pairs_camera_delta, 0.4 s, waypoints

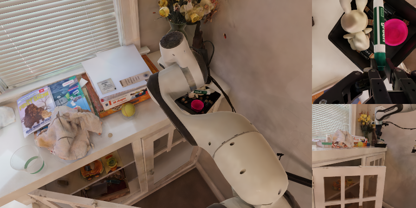R 133 -62 874, 26 35 90, 2 93 -37, 18. Camera 1153, 1 -62 -78

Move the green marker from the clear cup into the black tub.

position x=-2 y=+1 z=+21 rotation rx=+0.2 ry=-0.2 rz=+0.2 grip=-18
